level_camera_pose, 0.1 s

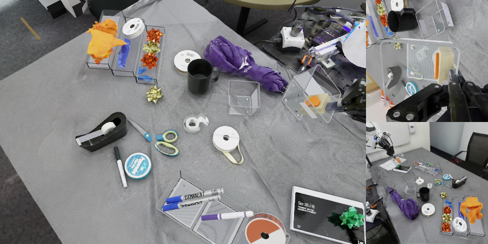R 345 516 305, -56 76 33, 65 65 -40, 3. Camera 777, 0 89 46, 100 0 0
R586629326444576533565565460003

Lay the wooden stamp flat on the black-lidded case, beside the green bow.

R588637324462591519580542457000
